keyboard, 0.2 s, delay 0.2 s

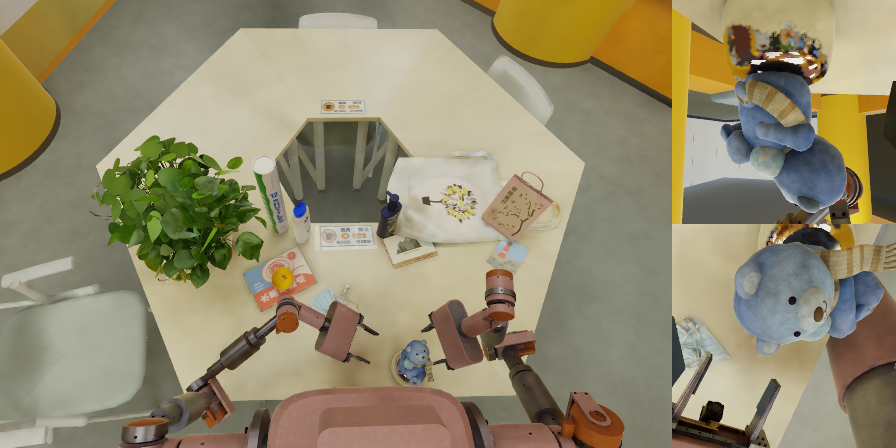R 265 1028 168, -25 96 -7, 24 0 -97, 78. L 108 1142 184, 80 53 -29, 34 0 94, 78. Camera 1258, 1 89 46, 100 -1 0

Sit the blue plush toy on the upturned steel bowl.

esc
